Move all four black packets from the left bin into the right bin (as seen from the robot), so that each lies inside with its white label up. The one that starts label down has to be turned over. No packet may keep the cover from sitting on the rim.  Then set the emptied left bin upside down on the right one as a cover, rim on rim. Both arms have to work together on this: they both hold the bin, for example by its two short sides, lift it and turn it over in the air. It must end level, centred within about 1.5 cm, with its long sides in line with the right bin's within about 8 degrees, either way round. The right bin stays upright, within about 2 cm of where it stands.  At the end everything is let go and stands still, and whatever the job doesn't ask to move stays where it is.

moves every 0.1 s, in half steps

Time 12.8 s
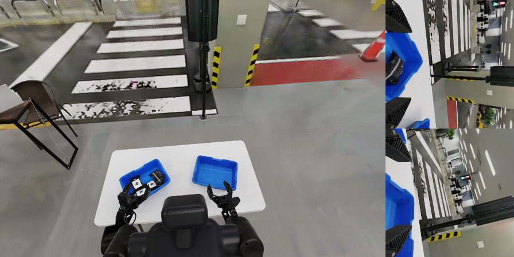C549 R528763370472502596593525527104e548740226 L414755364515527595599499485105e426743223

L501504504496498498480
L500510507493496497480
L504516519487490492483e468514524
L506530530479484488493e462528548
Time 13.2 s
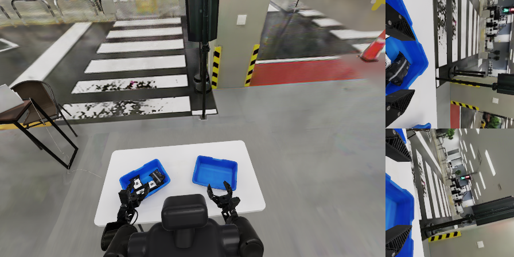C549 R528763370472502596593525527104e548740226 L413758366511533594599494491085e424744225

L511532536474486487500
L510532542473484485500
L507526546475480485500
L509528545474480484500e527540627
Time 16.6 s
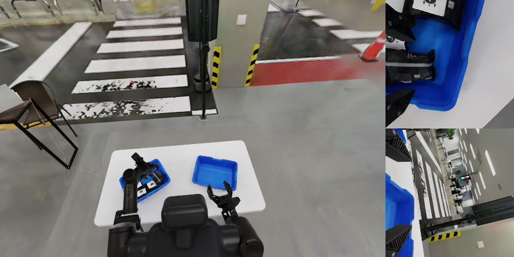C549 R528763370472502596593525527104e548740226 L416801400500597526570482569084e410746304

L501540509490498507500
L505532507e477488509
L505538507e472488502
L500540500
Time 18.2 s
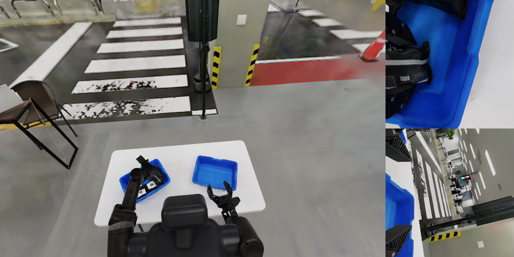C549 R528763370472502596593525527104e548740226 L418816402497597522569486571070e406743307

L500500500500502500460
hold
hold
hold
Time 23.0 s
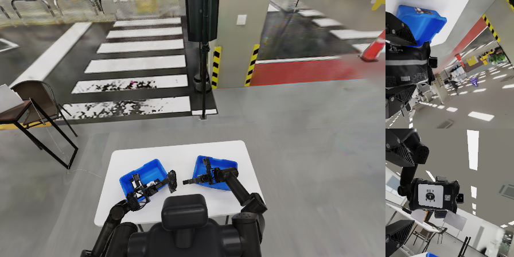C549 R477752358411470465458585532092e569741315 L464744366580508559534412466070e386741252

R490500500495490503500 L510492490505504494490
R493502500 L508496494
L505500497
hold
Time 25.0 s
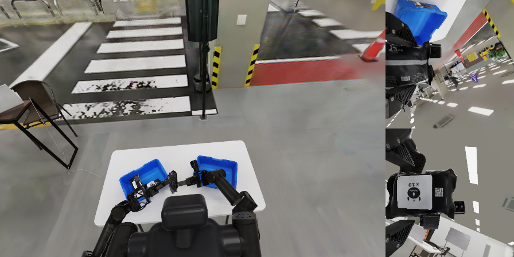C549 R461745351419457460446581522092e559743317 L466743365581505558532412464070e387742251

R496494498498500501460
R501498502498500501460
R502498503498500501460
R500498500501500502460
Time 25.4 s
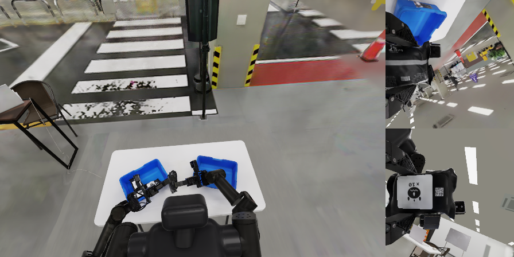C549 R462745351419457460446582522068e558743317 L466743365581505558532412464070e387742251

R500498500501500502460
R500496500500500500460
hold
hold
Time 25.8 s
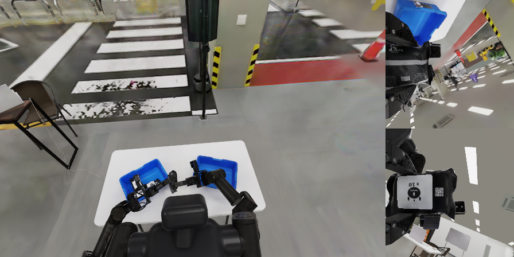C549 R462745351419457460446582522068e558743317 L466743365581505558531412464070e387742251

hold
hold
L500502500501500502520
L500502500501500502520
L500502500500500500517
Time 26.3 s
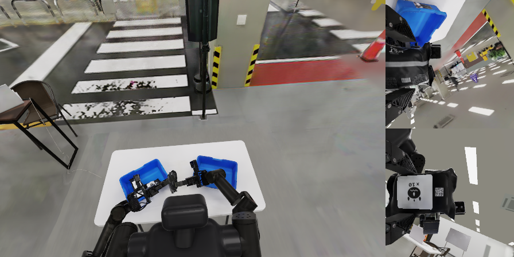C549 R461744351419457460446582522068e559743317 L466743365581506558532412464085e387742251

L500500500500500500507
hold
hold
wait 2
R522514511503498498490 L474498484
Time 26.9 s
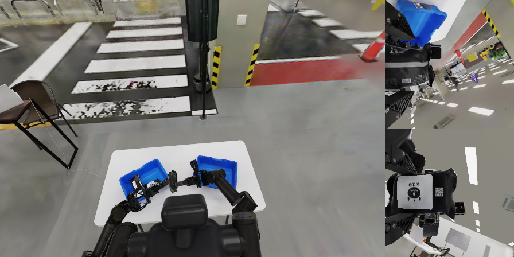C549 R462744351419457460446581521068e559742317 L465743364581505558532412464089e386741250

R546526521504498495490 L450498466502500503500
R540528523504500492490 L452502472
R540530519510498483490 L459512480504490517460
R549532518519494475490 L457520483509484530460
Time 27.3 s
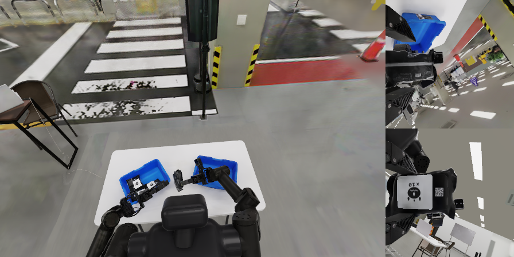C549 R471750355417466456452584525068e563738321 L456745359578511562541417463072e384736242

R558530524521494471490 L463520489511484534460
R551528521521492471490 L469520494511484534478
R551528518522492472490 L475520495511482534491
R551528518522492472490 L475522495511482534500
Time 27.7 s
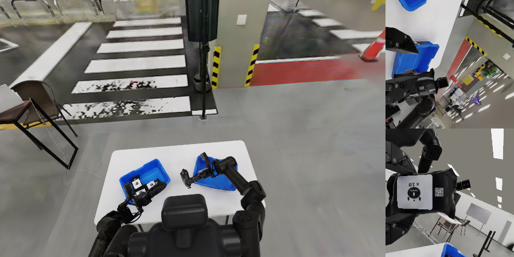C549 R481755359415487449466587535068e569731326 L450749358567523571563431463042e387733233

R552528520521492471490e531452524 L477520494510484532500
R551528521521492471490e530450526 L475520495511484534500
R552530522521492471490 L478520496511484534500
R552530520522492472490 L481522494510484532500
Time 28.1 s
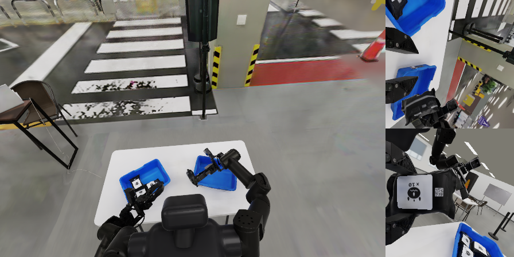C549 R493761363419516444483586548068e575722330 L444755358548532582584456468041e391730225

R552528520521492474490 L481522494510484532500
R554528519520492472490 L483524493508484533500
R552528520522492472490 L484524491508486533500
R555526520522494472490e524456510 L485522493508488533500
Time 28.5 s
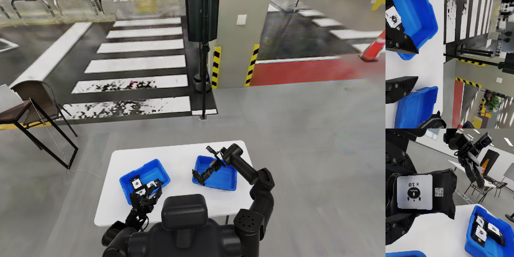C549 R504767367427539444496580560068e578715332 L438760357528536589596482477041e394728220

R554528521521494471490e521456510 L485524493505488533500
R555526520520492472490 L487524495507488534500
R552528520521492474490 L487526495505490535500
R555530520522492472490 L488528494502490535500
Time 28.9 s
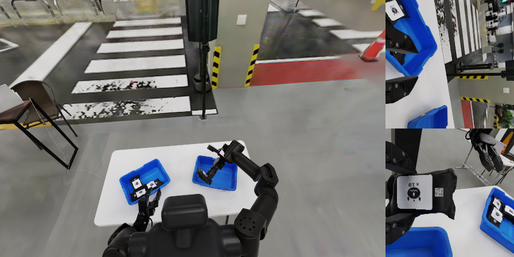C549 R513772371438558447507571570068e582709334 L434764356512537592599506485041e393727220

R555528520521492471490 L488526496503490537500
R555526520521492471490 L489526495503492537500
R556526522522494472490 L491528497501492536500
R556528522521494474490 L489528498501492536500
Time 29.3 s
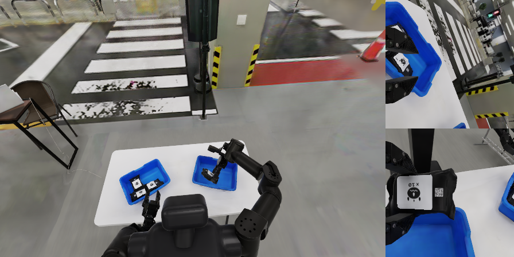C549 R526778376456578456516555582068e585704333 L430770355492536593593537494041e392731225

R555528520520492472490e511474502 L490524500501494536500
R555526520520492472490e508474502 L491526497499494537500e518530522
R556524522521492471490 L492524498500494539500e525534522
R556528522521492471490 L491528497499492537500
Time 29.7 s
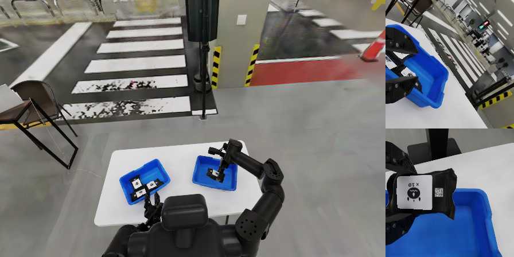C549 R536783380473590465521541589068e586700333 L427774354478532592581559498041e394736229

R554526519520492472490 L493528500499492537500
R557526519521494474490 L494530502499492537500
R555528520521494474490 L495532503498492536500
R552530520518492473490 L495534503496490537500
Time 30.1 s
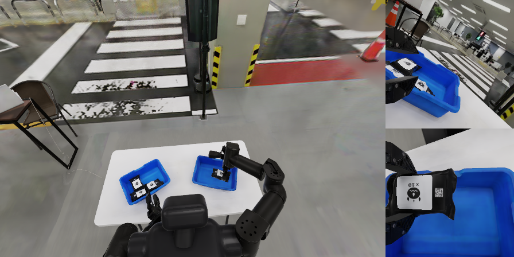C549 R548789385496598480523521595068e588700332 L424781354462524589558581502041e401744237

R541540513515494480490 L496536505496490537500
R530550508511496485490 L498538508494490538500
R522560500506496488490 L497538509494488538500
R514564500504498492490 L500538510496488537500
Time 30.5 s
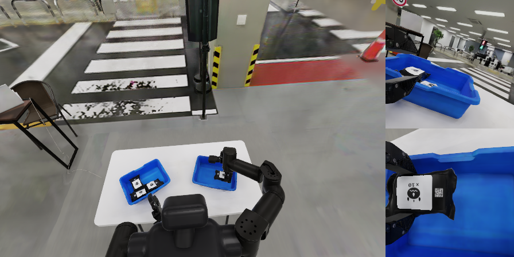C549 R553799387506599487521511597068e587703332 L423789355449515585533594503041e410751244

R509540499 L500524507498494521500
R508534497 L499520506495494518500
R504536502 L496520505497492524500
R505540497 L500524507496494522500
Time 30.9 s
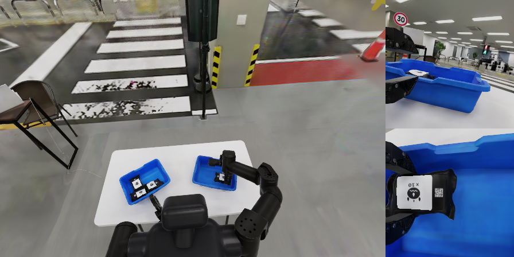C549 R554807387507599488521511597068e585707332 L422794356443509581518598502041e418755249

R504522499 L498514504497496514500
R503518501 L498508504500496510500
R501520502 L498512504499496513500
R502522499 L496512505499496513500
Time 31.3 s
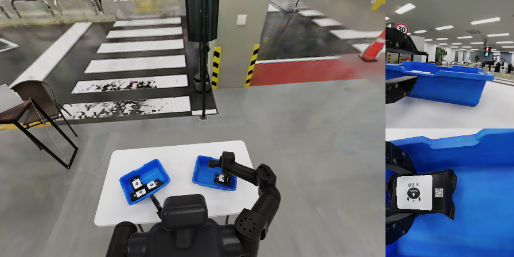C549 R554811387507599488521510597068e584709332 L423797356440505580509600501041e422756252

R503518498 L495508503500496510500
R502518499 L495506503498496508500
R502518499 L495508503498496508500
R502516499 L495506503500496510500
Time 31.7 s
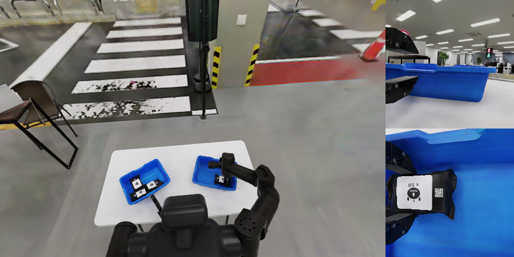C549 R554814386507599488521510597068e583710332 L422799356438502578503600500041e425757254

R502512499 L495506503498498508500
R502508499500500500514 L497502502
R502504499500500500514
R503502501500500500512
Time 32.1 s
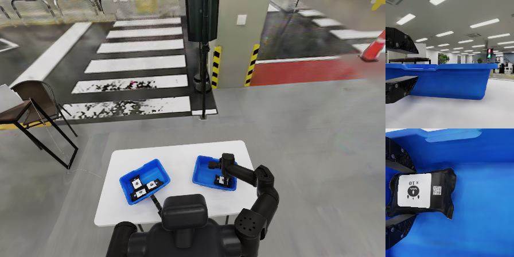C549 R554815386507599488521510597077e582711332 L422799356438501578500600499041e426757255

R503502501500500500506
hold
hold
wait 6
R501470502 L494500509
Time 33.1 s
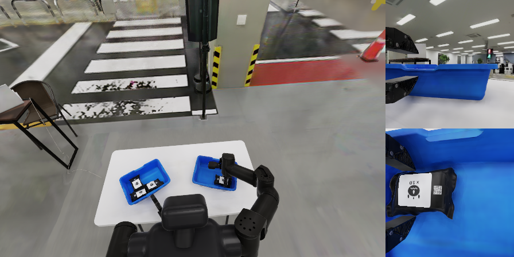C549 R554814386507599487521511597081e583710332 L422799357438500578500600499041e426757256

R501440504 L490500517
R499426513 L488500518
R497454509 L491502511
R500462507 L491502508
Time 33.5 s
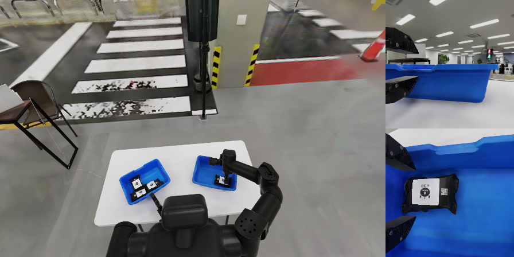C549 R554804387507599487521511597081e586705332 L420799360438500578500600500041e425758258

R501460502 L491502508
R503458508 L490502510
R501468504 L491502508
R501474504 L492500506
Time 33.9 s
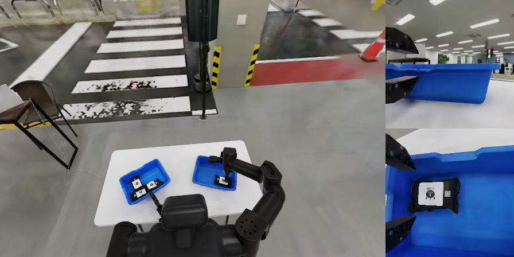C549 R554798387507599487521511597081e587702332 L419799361438500578500600500041e424758259

R501476504 L493500505
R501480504 L495500503
R502482503 L495502503
R502482503 L495502503
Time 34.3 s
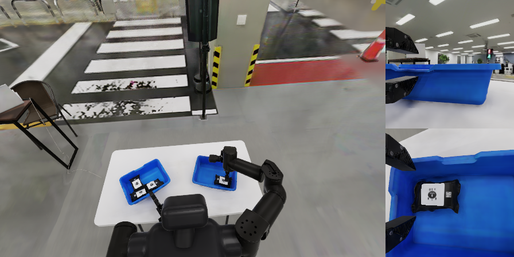C549 R554794387507599487521511597081e588700332 L419799362438500578500600500041e424758259

R503480505 L493502505
R501484504 L495500503
R501492504 L496500501500500500460
R501496502 L497502499500500500460
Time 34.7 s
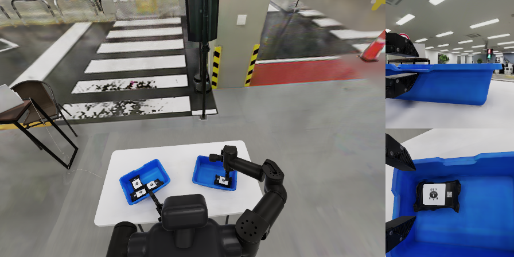C549 R554792387507599487521511597081e588699332 L418799362438500578500600500030e424758260

R502496503 L497502499500500500470
R502496503 L497500499500498500490
R502496503 L497498499500498500491
L498498501500500500491
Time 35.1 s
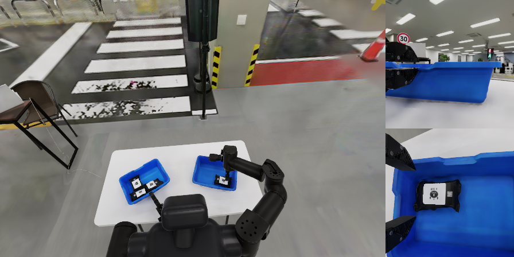C549 R554792387507599488521511597081e588699332 L418799362437501578500600499011e424758260

hold
hold
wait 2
R489500498 L504498495502506499491
R478500496501498502500 L504500488502514499491
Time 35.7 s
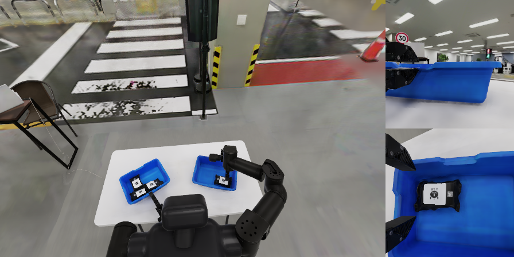C549 R554791387507599488522511597081e588699332 L418799362438501579501600500011e423758259

R450502491502492506500 L503500476501528502491
R434504485502492506500 L506500469501538502491
R426504481500492507500 L506498467500540500491
R426502481500492507500 L506496469500540500491
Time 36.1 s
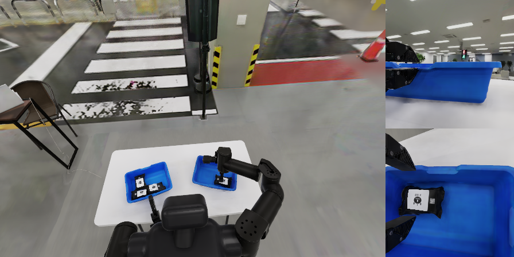C549 R541791385504599490516509598081e585701334 L418800356462500593500600500011e403751251

R427502482500492507500 L503498473500540500491
R424504482500490507500 L502498474500540500491
R429504481502492506500 L501498477501540502491
R428504479503492508500 L502498479501540502491
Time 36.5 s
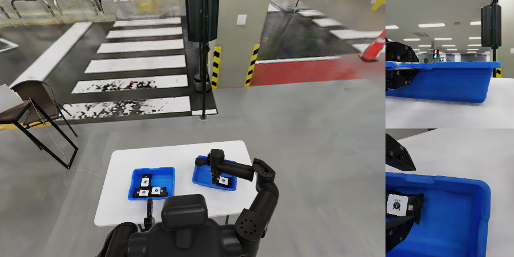C549 R529792383501600492511508599081e581703336 L419800352487500599501600500011e386741249

R425502479501492509500 L500498483501540502491
R428502479500492507500 L500498486501540502491
R429502481500492507500 L500498490501540502491
R428504479500492507500 L500498493501540502491
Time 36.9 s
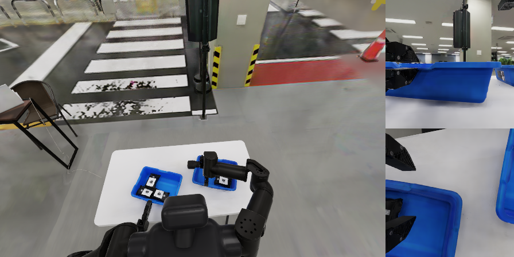C549 R513792379496600493504507600081e574707339 L420800348520500598500600500011e373729254

R428504479502492506500 L499498496501540502491
R428504479502492506500 L501498497501540502491
R429502481500492507500 L500498500501540502491
R429502481500492507500 L501498502501538502491
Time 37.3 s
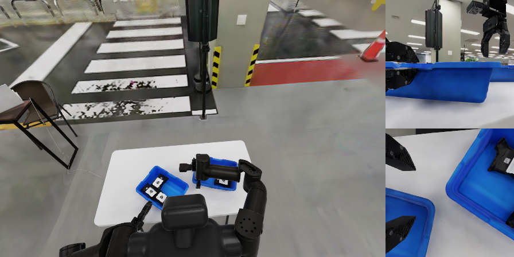C549 R498792376492600495498505600081e566710341 L421800347549500587500600499011e367723261

R431504482502492506500 L502498506501538502491
R431504482502492506500 L506498508500540500491
R431502484502494506500 L505498511501538502491
R432502486502494506500 L508498512503536501491
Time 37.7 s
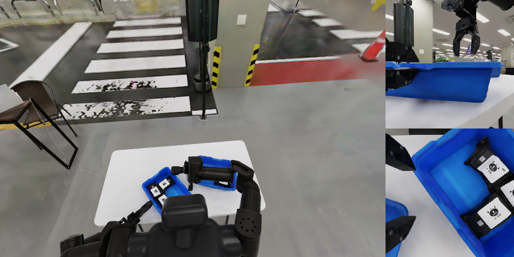C549 R484792372488599495492504600081e558713342 L423800347572501569500600499010e367723268

R431502484502492506500 L514498510502538499491
R432504486502492506500 L514496513500538500491
R458502492 L505496514500520500491
R465502492499496503500 L508496512502516499491
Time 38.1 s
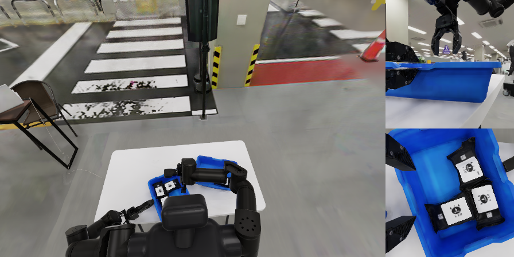C549 R474792370486599496487502599081e552715343 L426799348585501553499600500010e369725276

R459502494502496503500 L517498500502524499491
R454502490502496503500 L516496509502524499491
R475504493 L505496511500512500491
R481502496499498503500 L507498507500508500491
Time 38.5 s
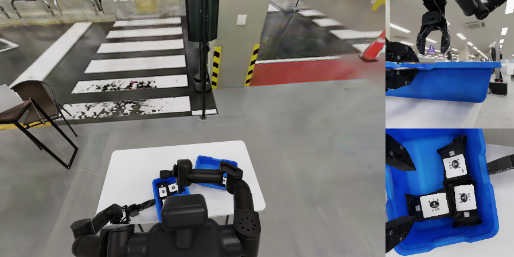C549 R467792368484599496485501599081e546715343 L429799348592501540499600500010e372728283

R479502498 L510498500499510498491
R475502495501498502500 L512498499499512498491
R479502495 L507498503500510500491
R485502496501498502500 L507496503502508499491
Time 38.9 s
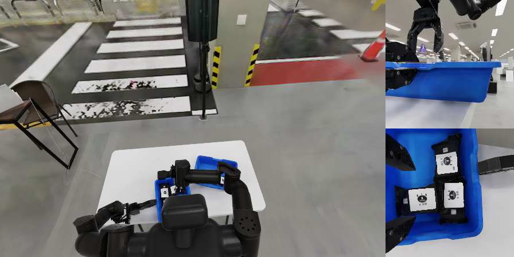C549 R463792368483598496483501599081e544716343 L430800348595501532499600500010e374729287

R486504497 L507498500502506499491
R483504497 L507498500499506498491
R482502495499498503500 L507498500499508498491
R491502497 L505498504
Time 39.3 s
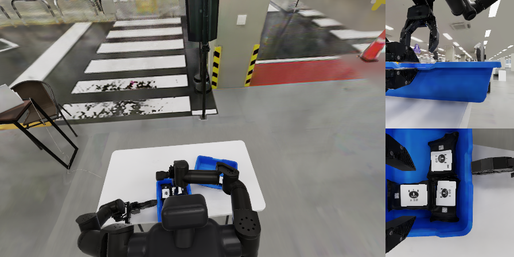C549 R460792367482598496482500598081e542716343 L432800347596501526499600500010e375729290

R497502499 L502498503
hold
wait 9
R505530504
R510560508
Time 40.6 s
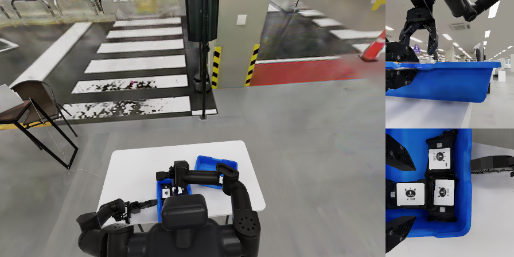C549 R460796368481598497482500598081e542718342 L432799348597500526500600500010e376730291

R517574507
R512550504
R507540500
R501540502
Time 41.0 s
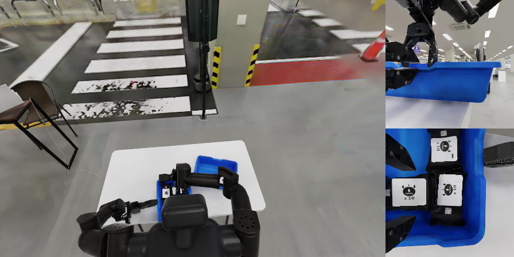C549 R462805369481598496482500598081e543722339 L432799348597500526500600500010e376730291

R501540497499502498500
R501532497
R499526498
R501522497
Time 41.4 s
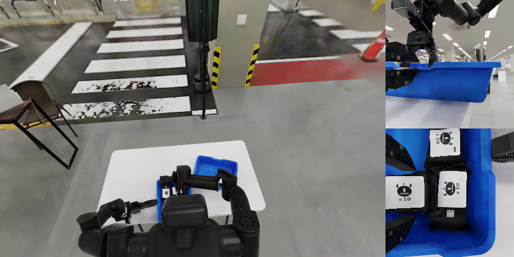C549 R462813369481598496483501599081e541725337 L432799348597500526500600500010e376730291

R499516498
R499514498
R499514498
R499514498
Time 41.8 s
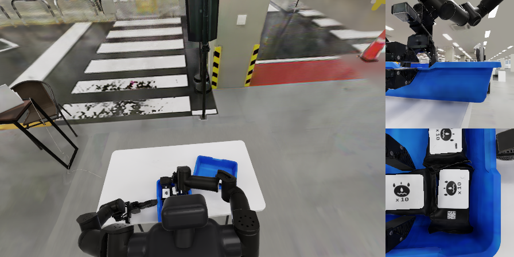C549 R462815369481598496483501599081e541726337 L432799348597500526500600500010e376730291

R499506498502498499460
R499498498502498499460
R498496497500500500460
R499498498500500500460
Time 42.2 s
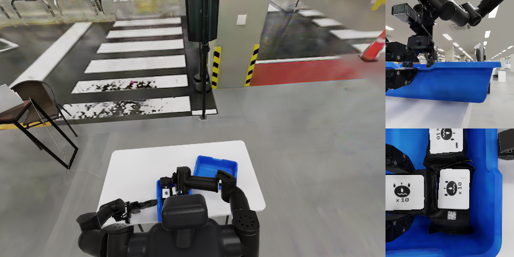C549 R462816369482598497483500599063e540726336 L432799347597500526500600500011e376730291

R499498498500500500460
R499498498500500500460
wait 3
R500484500
R498468501
